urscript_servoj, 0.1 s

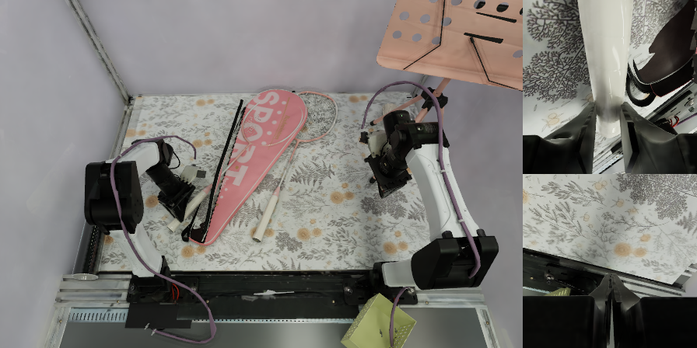R joints 2 80 80 -83 -2 -18, 217 -297 192, 16 6 -99, 35 -94 0, 0. L joints 2 105 65 -67 19 41, 219 283 32, -26 -34 -90, -53 -73 43, 24. Camera -175 -1 955, 51 3 -86, 1 -100 -3
servoj([0.0340, 1.3878, 1.4021, -1.4405, -0.0406, -0.3077]) # right
rq_move(255) # right
servoj([0.0383, 1.8368, 1.1269, -1.1615, 0.3293, 0.7205]) # left
rq_move(186) # left

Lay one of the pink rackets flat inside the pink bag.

servoj([-0.0285, 1.8580, 1.1519, -1.1034, 0.3849, 0.5686]) # left
rq_move(255) # left
